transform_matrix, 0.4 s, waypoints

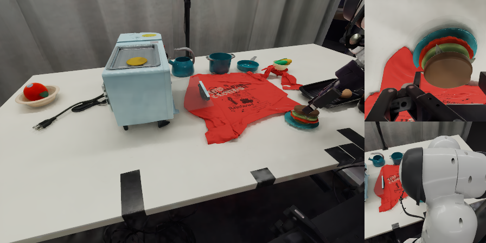R 431 -172 54, 36 30 -88, -41 90 14, 79. Camera 137 378 391, 73 -28 -62, -38 -93 -3
matrix: -0.836 -0.410 0.364 0.431 -0.312 0.901 0.300 -0.172 -0.451 0.138 -0.882 0.054; gripper: 0.079

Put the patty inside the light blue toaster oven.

matrix: -0.836 -0.412 0.363 0.434 -0.315 0.901 0.297 -0.174 -0.449 0.134 -0.883 0.050; gripper: 0.080
